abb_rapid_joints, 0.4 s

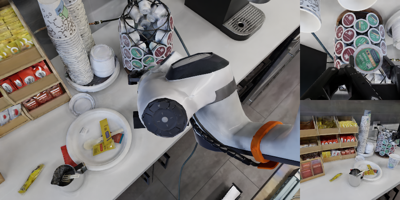R joints 6 -5 -2 -139 -81 151 109, 579 -16 238, 57 -43 -69, 61 79 1, 50. Camera 294 238 805, 35 -29 -89, -65 -76 0
MoveAbsJ [5.8,-5.0,-2.4,-139.2,-80.6,150.5,109.1], vmax, fine, tool0;
g_MoveTo 49.8;

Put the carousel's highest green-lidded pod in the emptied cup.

MoveAbsJ [7.8,-5.5,-5.8,-138.6,-37.4,150.8,67.8], vmax, fine, tool0;
g_MoveTo 38.9;
